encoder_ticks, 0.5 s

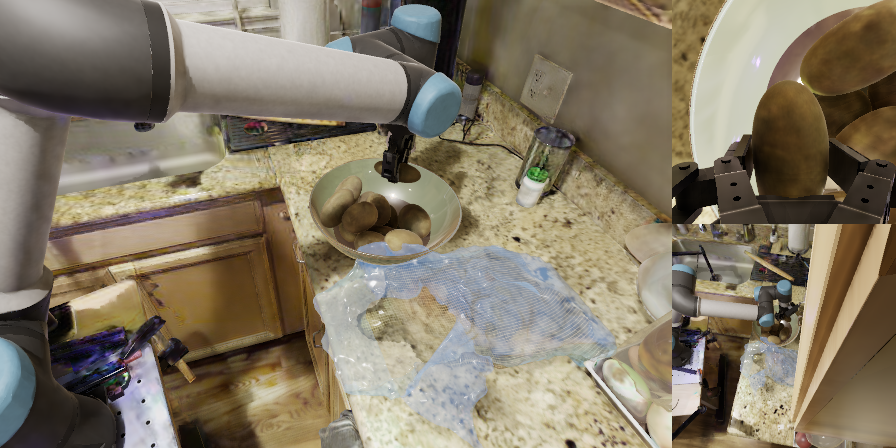R joints -179 -58 78 -110 -90 57, 693 143 121, 1 1 -100, -83 -55 -1, 45. Camera 259 -353 606, 36 62 -70, 86 -50 0
8,1383,2933,798,1026,2698,45

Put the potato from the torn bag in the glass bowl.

8,1416,2954,750,1025,2702,11
